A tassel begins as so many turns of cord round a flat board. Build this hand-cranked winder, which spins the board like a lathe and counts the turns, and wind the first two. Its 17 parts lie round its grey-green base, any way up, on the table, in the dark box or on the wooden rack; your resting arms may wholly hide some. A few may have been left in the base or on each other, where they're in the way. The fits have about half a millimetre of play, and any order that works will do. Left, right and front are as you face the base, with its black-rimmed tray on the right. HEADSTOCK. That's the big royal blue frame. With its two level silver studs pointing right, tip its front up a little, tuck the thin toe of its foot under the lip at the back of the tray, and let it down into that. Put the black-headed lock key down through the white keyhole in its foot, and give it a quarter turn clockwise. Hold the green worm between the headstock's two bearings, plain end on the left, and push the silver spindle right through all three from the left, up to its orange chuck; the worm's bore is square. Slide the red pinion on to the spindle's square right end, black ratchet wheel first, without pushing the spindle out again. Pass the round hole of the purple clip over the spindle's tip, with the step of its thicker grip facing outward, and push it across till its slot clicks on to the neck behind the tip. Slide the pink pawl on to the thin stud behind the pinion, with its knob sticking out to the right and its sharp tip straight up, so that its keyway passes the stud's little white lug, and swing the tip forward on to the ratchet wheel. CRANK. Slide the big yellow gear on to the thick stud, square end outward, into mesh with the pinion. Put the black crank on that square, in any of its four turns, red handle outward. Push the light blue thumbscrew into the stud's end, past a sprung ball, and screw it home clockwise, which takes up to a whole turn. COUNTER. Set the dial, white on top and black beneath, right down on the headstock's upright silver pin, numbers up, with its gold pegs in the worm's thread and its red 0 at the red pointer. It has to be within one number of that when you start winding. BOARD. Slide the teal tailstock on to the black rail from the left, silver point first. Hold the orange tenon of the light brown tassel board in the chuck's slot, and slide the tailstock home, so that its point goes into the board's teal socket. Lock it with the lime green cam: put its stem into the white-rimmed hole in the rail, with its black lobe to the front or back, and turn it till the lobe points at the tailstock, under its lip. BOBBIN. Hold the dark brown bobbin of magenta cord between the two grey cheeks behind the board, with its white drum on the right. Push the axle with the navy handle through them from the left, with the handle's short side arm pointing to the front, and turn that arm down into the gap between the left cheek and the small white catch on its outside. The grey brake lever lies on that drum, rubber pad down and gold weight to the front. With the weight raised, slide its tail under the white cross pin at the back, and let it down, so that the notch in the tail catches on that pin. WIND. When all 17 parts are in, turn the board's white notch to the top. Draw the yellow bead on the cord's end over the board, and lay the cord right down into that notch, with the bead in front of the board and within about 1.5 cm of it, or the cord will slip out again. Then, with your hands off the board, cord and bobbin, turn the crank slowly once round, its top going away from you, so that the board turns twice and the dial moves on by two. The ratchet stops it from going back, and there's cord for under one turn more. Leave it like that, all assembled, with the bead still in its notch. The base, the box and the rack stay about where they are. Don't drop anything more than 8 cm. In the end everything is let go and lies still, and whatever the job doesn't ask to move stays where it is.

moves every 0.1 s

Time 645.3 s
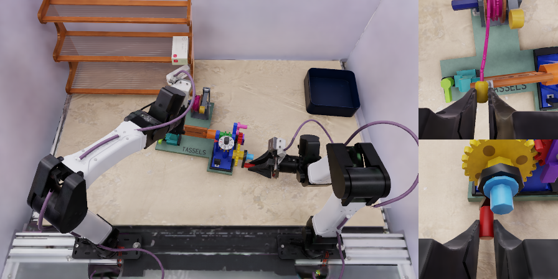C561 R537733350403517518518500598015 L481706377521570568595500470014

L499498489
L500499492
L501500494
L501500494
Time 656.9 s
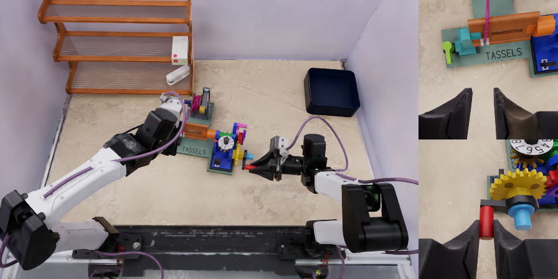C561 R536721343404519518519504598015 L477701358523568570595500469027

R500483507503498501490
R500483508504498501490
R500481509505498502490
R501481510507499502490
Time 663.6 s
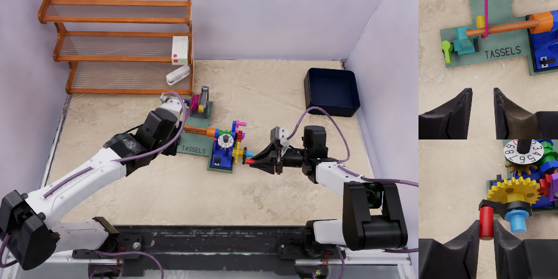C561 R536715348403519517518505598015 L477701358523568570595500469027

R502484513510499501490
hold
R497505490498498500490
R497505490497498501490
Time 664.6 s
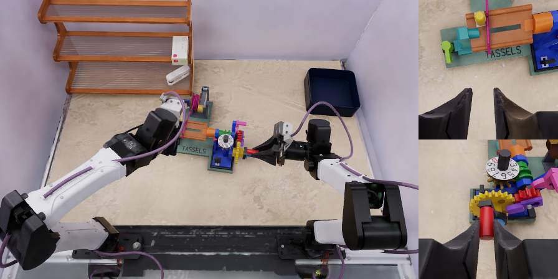C561 R537712352404517520519494598015 L477701358523568570595500469027

R498505491495499500490
R499505492495499500490
R499505493495499500490
R499504493495499500490
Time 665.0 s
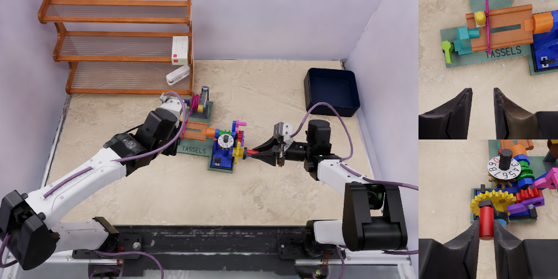C561 R537712352403517520519495598015 L477701358523568570595500469027

R500504494496499500490
R500504495497500500490
R500503497
R500503497
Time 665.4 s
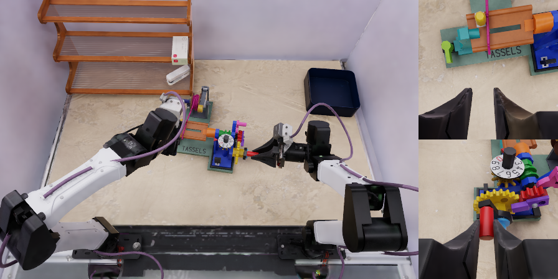C561 R537713351403517519519496598015 L477701358523568570595500469027

R500502499
R500502499
hold
R500502499
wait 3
R500502499
hold
hold
R501501503
R502499507
R502499510
R502499512
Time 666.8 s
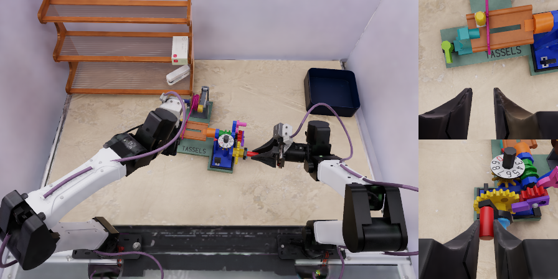C561 R537712351403518519519497598015 L477701358523568570595500469027

R501499514
R502499515
R502500516
R502501517
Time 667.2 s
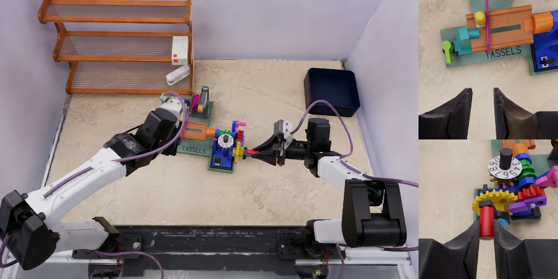C561 R537712352403517518518500598015 L477701358523568570595500469027

R503502519
R503502520
R503504522503501499490
R503505523504501498490
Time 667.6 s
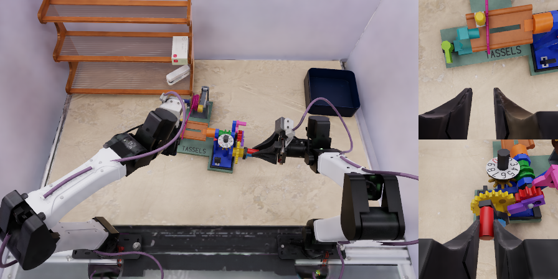C561 R537712353402515516517503599015 L477701358523568570595500469027

R504506525504502497490
R505507526505503496490
R504507525506504495490
R504507523506504495490
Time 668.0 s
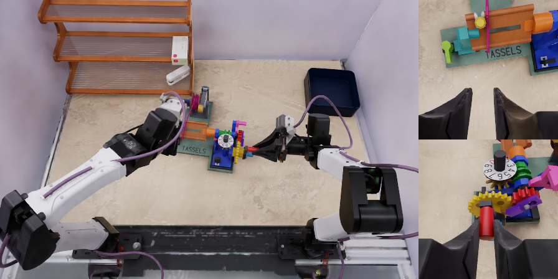C561 R538712354402514515515504599015 L477701358523568570595500469027

R504507521506504495490
R504507521505504495490
R504507521505504495490
R504508521505504495490
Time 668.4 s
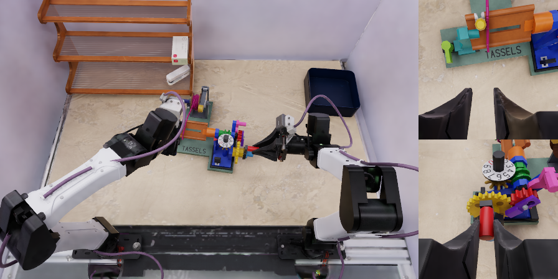C561 R538712356402513514515503599015 L477701358523568570595500469027

R504508519505504495490
R503508514504505495490
R503508511503505495490
R503507510503505495490
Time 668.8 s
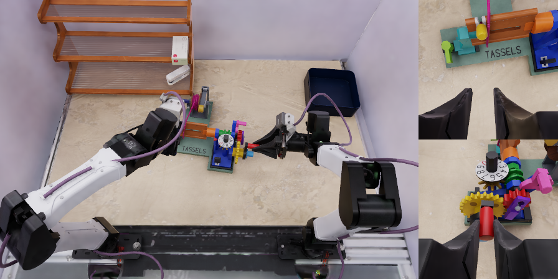C561 R538712358402514515515501599015 L477701358523568570595500469027

R503507509502504496490
R502507507501504496490
R502506504499503497490
R501505501498502498490
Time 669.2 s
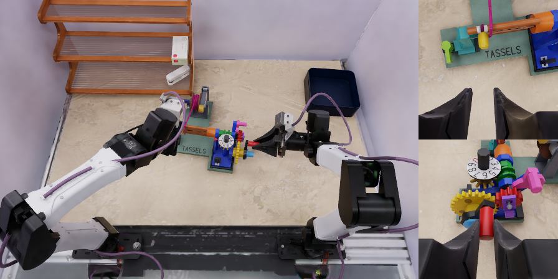C561 R539713360403516518518497598015 L477701358523568570595500469027

R501503499497501499490
R500503498
R500503498
R500503498
R500502498
R500502498
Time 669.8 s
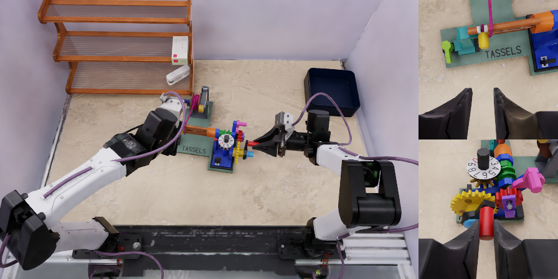C561 R538713360403516518518497598015 L477701358523568570595500469027

R500503498
R500503498
R500502498
R500502498
R500502502499499499490
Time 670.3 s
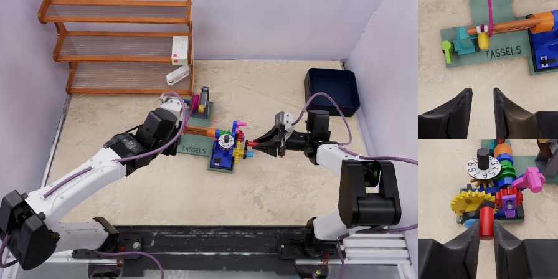C561 R538713360403516518518498598015 L477701358523568570595500469027

R500501505499497499490
R501502508499497499490
R501504509
R502504507
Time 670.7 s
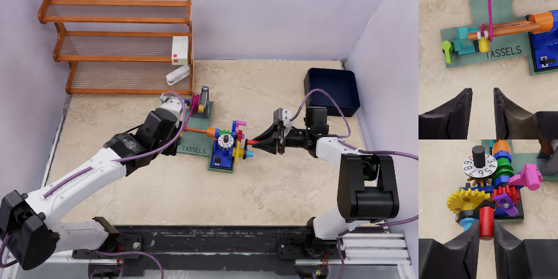C561 R538713362403518515516500599015 L477701358523568570595500469027

R502504507503499500490
R502505507
R502506507
R502506507
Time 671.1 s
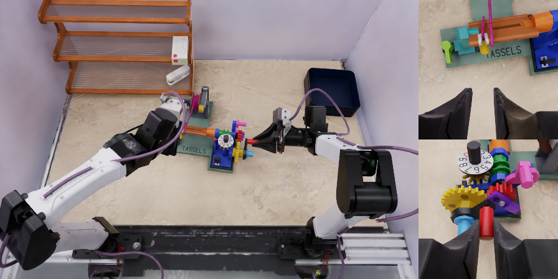C561 R539715363403518515515500599015 L477701358523568570595500469027

R502506507
R502506507
R502507507
R502507507
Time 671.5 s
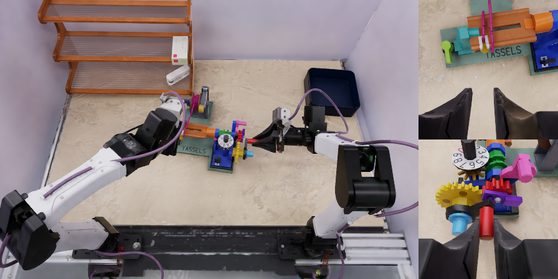C561 R539717365403519515515500599015 L477701358523568570595500469027

R502507506503499502490
R501507506503499502490
R501506505503499502490
R501506505503499502490
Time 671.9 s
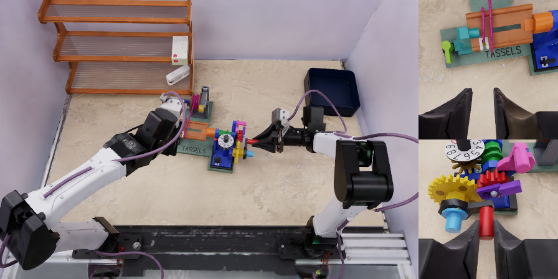C561 R539720366403519515516501599015 L477701358523568570595500469027

R501505505503499502490
R501505504504499502490
R501505504504499502490
R500505504505499502490
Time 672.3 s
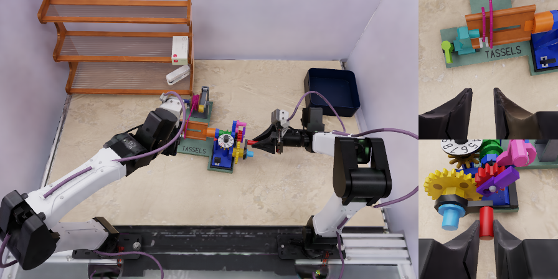C561 R540722366403520515516502599015 L477701358523568570595500469027

R500506503505499502490
R500506503506499502490
R500507502506499502490
R500508501505499501490
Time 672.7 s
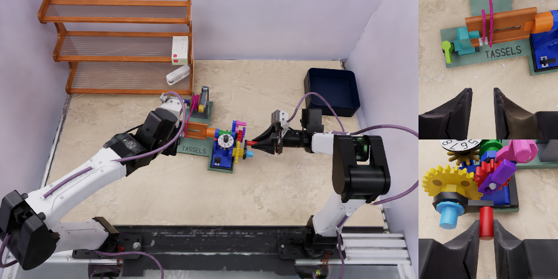C561 R539723366403518515515502599015 L477701358523568570595500469027

R500509500505500501490
R500510500505500501490
R500510499505500501490
R500511498503500501490
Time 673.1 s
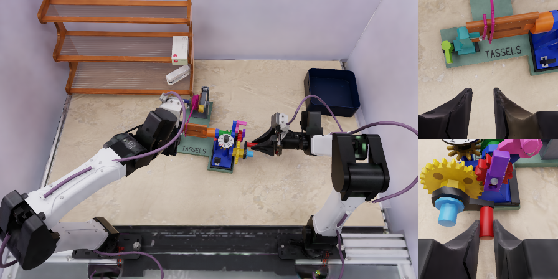C561 R539725366403518515515500599015 L477701358523568570595500469027

R500510498503500501490
R499510497503500500490
R499510496
R499510495
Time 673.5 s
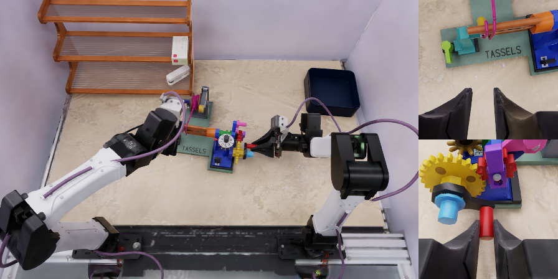C561 R539727365403517515515499599015 L477701358523568570595500469027

R499511493
R498512492
R498513490
R498512489
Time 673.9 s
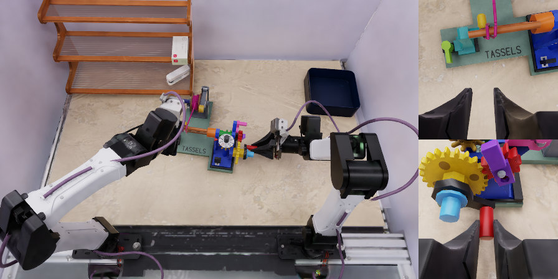C561 R539728364403517516515496599015 L477701358523568570595500469027

R498511488
R498511487
R497511485497500501490
R497511484496500501490
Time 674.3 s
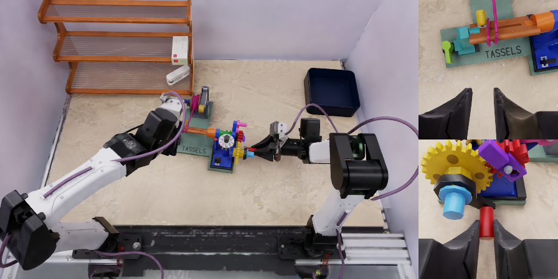C561 R539730363403518517516494599015 L477701358523568570595500469027

R497509484496499502490
R497507484496499502490
R496506483496499502490
R496506482496499502490
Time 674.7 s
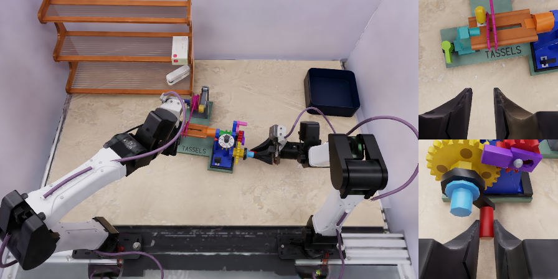C561 R539732361403518517517495598015 L477701358523568570595500469027

R496504482496498502490
R496502483497498502490
R496501482497498502490
R496500480497498502490
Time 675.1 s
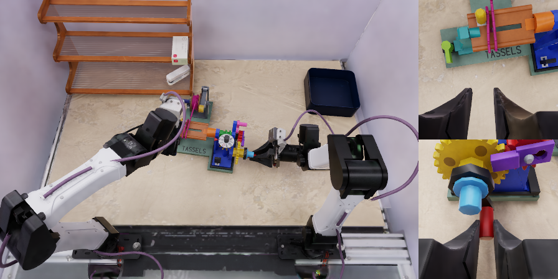C561 R539733359403519517516496599015 L477701358523568570595500469027

R496499480497498502490
R496498480497498502490
R496498479496498503490
R495497478496498503490
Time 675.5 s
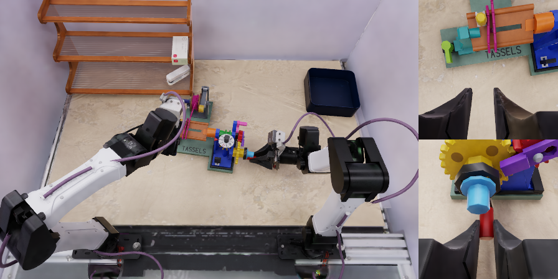C561 R539733357404520518517494598015 L477701358523568570595500469027

R495496478495498503490
R495494478495497504490
R495493478495497504490
R494492476495496505490
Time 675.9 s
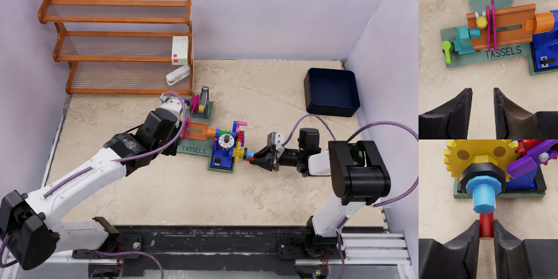C561 R539733356405522520519493598015 L477701358523568570595500469027

R494490475495496505490
R494489473494495506490
R494488471493495507490
R494489471492494508490
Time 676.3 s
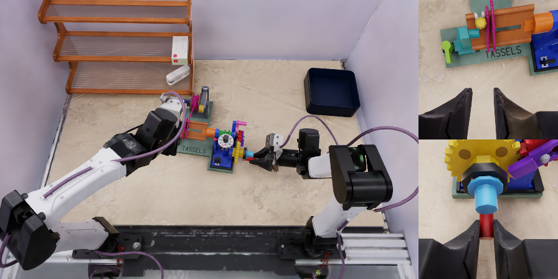C561 R538733356406524522520489597015 L477701358523568570595500469027

R494489472492494509490
R494490473491493510490
R494490473491493510490
R494490473491493510490
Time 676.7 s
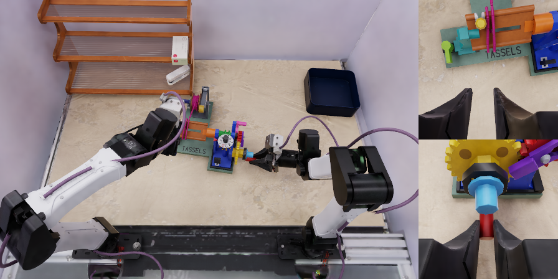C561 R538732356406525523521489597015 L477701358523568570595500469027

R494490473491493510490
R494490473491493510490
R495490473491493510490
R495490473491493510490
R494490473491493510490
R494490473491493510490
R495490473491493510490
R494490473491493510490
R500500500500500500490
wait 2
R500499498
R499499496494496506490
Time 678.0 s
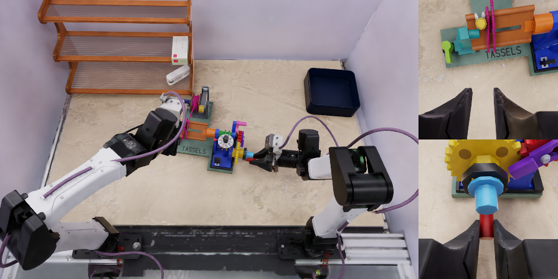C561 R538733356406525523521489597015 L477701358523568570595500469027

R498500494488493511490
R498500493488493510490
R497497490492494509490
R497495486495496506490
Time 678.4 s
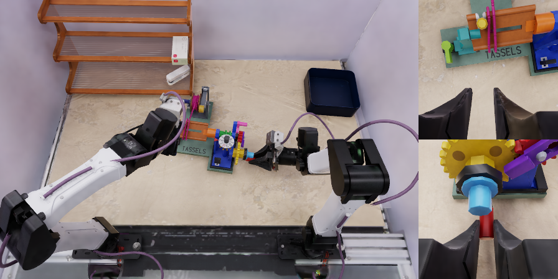C561 R538734356404522519518497598015 L477701358523568570595500469027

R498495485496497505490
R498494483497497505490
R498494481497497505490
R497493480497497505490
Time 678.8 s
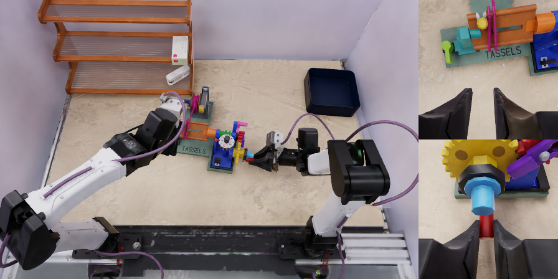C561 R538734356404522519518497598015 L477701358523568570595500469027

R497493480497496505490
R497493481497496505490
R497493482497496505490
R497493482497496506490
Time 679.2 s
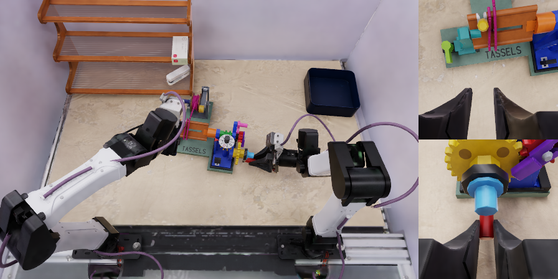C561 R538734355405523519519497598015 L477701358523568570595500469027

R497493482497496506490
R497493483497496506490
R497493483497496506490
R497493484496496506490
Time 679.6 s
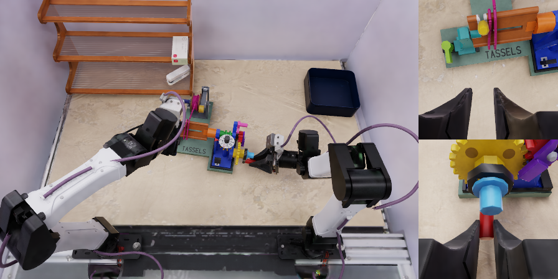C561 R538733354405523519519496598015 L477701358523568570595500469027

R497493487496496506490
R496494489497496505490
R497494492498496504490
R497495495499496504490
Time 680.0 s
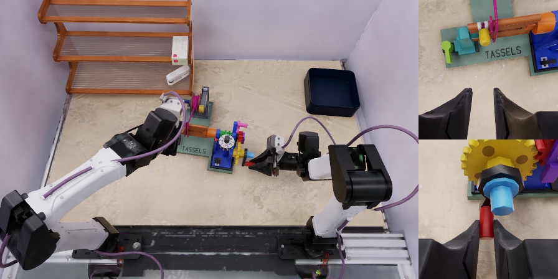C561 R537733351404521517517500598015 L477701358523568570595500469027

R498496497500497503490
R498497499501498502490
R499498501
R499498502
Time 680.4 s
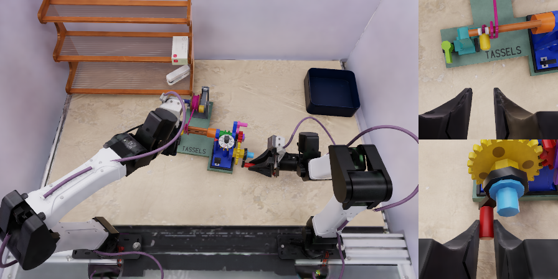C561 R537732350403519515516502599015 L477701358523568570595500469027

R500498502
R499498502
R500498502
R499498502
R500498502
R499498502
R500499502
R500498499
R500497497502500502490
R499497495
R499496494
R499495493
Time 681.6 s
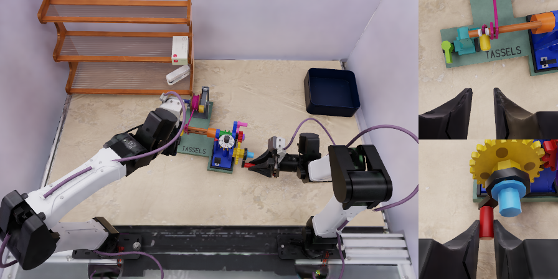C561 R537732350403518516516500599015 L477701358523568570595500469027

R499494492
R498492491
R498493491
R499494493
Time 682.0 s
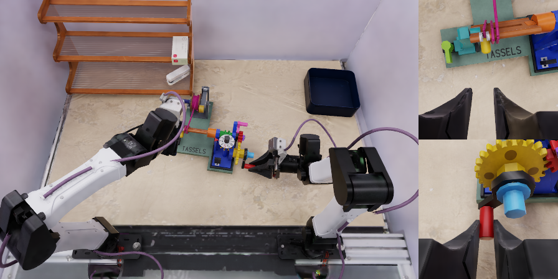C561 R537731348403518516516501599015 L477701358523568570595500469027

R500495496
R500496497
R500496497
R500496497
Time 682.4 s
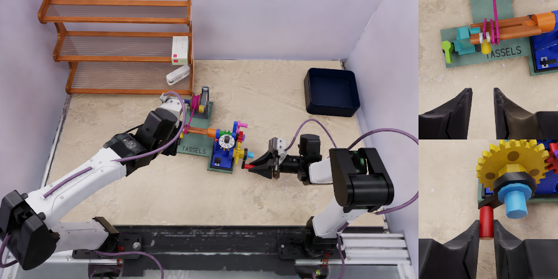C561 R537731348403517516516501599015 L477701358523568570595500469027

R500497498
R500498499
hold
hold
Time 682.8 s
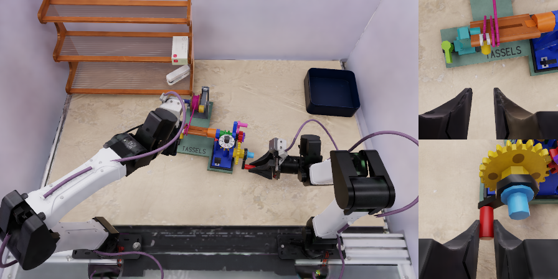C561 R537730347403517516516501599015 L477701358523568570595500469027

hold
R500500500500500500525
R500500500500500500525
R500500500500500500524
R502506505500503497500
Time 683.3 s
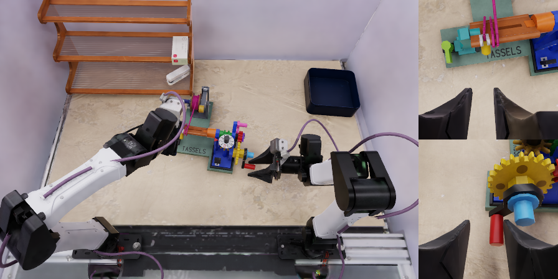C561 R536728346402513511512500599040 L477701358523568570595500469027

R503509507500504496500
R503509507500505496500
R503509507500505496500
R503508506499504496500
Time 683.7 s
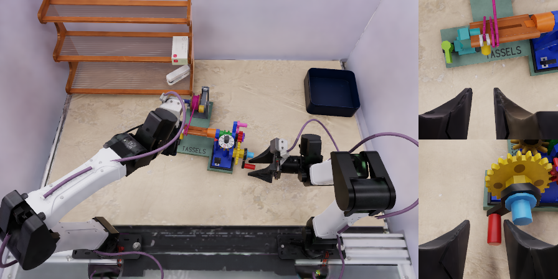C561 R536728347402514513513500599040 L477701358523568570595500469027

R502507504499503497500
R502506503499502498500
R501504501
hold
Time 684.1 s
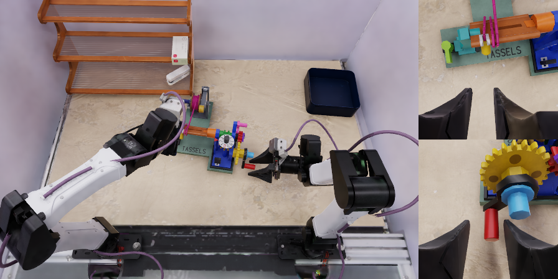C561 R537730347403517515516501599040 L477701358523568570595500469027

hold
hold
hold
hold
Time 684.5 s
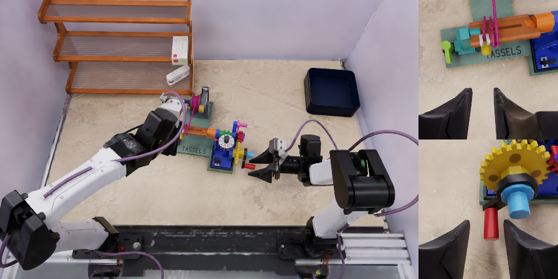C561 R537730347403517516516501599040 L477701358523568570595500469027

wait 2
R499498500
R499498500
R500498500
R508499493500499500500
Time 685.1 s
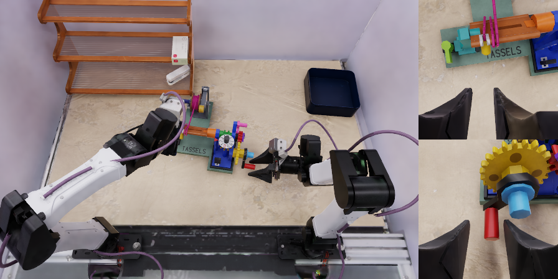C561 R537731347403517515516501599040 L477701358523568570595500469027

R515500488500498500500
R518499484500496501500
R513496486501496502500
R510495487499496502500
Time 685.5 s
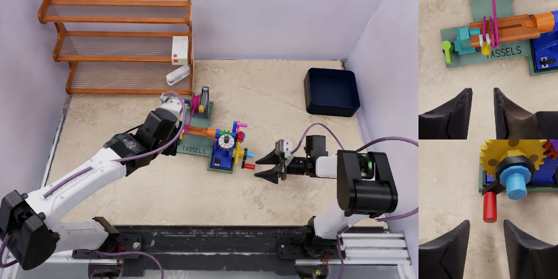C561 R542731346403519515515499599040 L477701358523568570595500469027

R507496487498497503500
R508494494498499503500
R508493497498500504500
R507494496498500504500
